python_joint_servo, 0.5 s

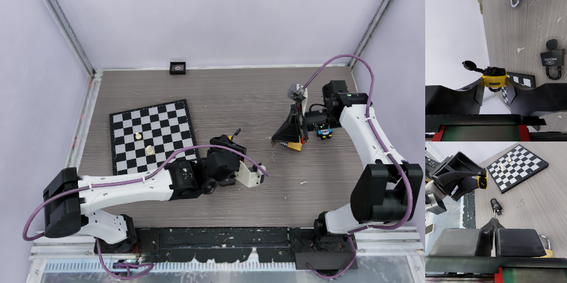R joints -1 85 70 -65 -71 -59, 258 -157 226, 6 94 -33, 92 -18 -34, 3. L joints -72 80 57 -13 -35 58, 234 -5 217, 75 -44 -49, -50 10 -86, 44. Camera -172 12 953, 49 2 -87, 0 -100 -3
right.servo_j([-0.016, 1.476, 1.214, -1.142, -1.233, -1.031])
right.gripper.move(0.003)
left.servo_j([-1.256, 1.389, 0.986, -0.232, -0.611, 1.004])
left.gripper.move(0.044)

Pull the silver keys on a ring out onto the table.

right.servo_j([0.014, 1.488, 1.273, -1.038, -1.064, -1.205])
right.gripper.move(0.000)
left.servo_j([-1.302, 1.299, 0.927, -0.331, -0.654, 0.965])
left.gripper.move(0.000)
